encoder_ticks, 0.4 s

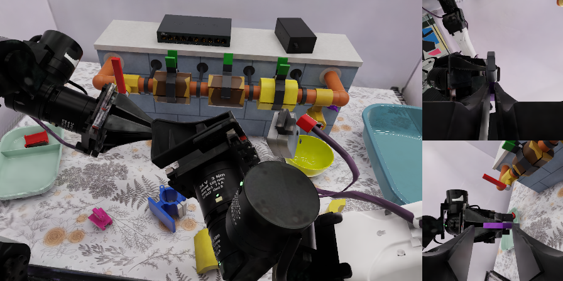R joints 86 85 37 59 62 52, 162 74 258, 91 40 9, 27 -41 -87, 52. L joints -9 65 48 -49 63 -95, 180 106 241, 3 -91 -41, 94 -11 33, 7. Camera -113 2 519, 72 5 -69, 11 -99 4
3027,3017,2471,2723,2753,2638,52,1940,2787,2593,1485,2765,972,7

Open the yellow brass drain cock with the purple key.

3017,3030,2473,2725,2741,2653,52,1930,2790,2594,1481,2774,977,0
